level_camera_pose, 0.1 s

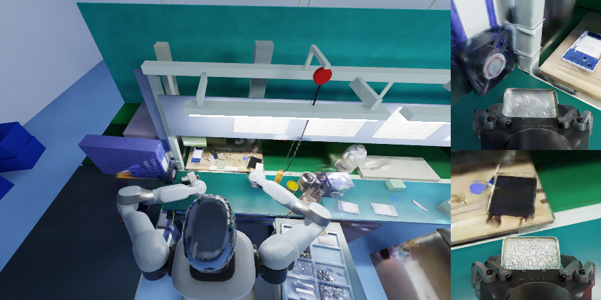R 238 1129 716, 15 83 53, 96 0 -28, 90. L -264 1129 704, -38 68 63, 86 0 51, 89. Camera 1193, 1 75 66, 100 -1 0
R559782429515583553596500472090 L434782426462568563586500551089

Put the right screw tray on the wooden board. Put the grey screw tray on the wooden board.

R558782430515583553596500473050 L435782427464567565587500549048
